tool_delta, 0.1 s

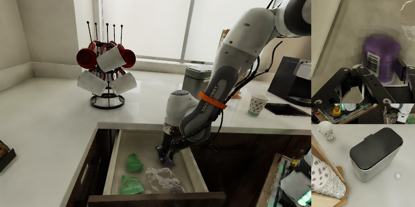R 112 540 529, -1 100 -2, -86 -2 -51, 47. Camera 394, 5 43 90, 99 -11 0

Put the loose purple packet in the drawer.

R495501499502499500518
